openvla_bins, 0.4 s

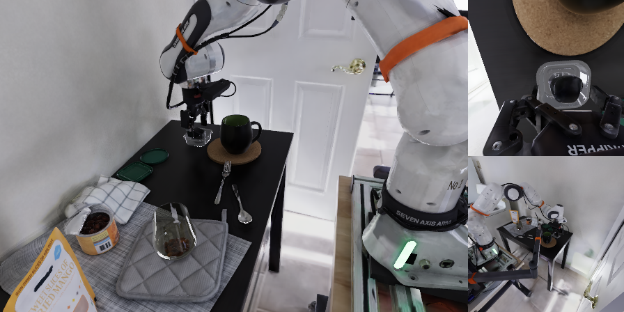R -127 -87 1064, 3 84 54, -42 50 -76, 84. Camera 541, -4 -84 -54

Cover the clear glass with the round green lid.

128 127 127 128 128 128 255
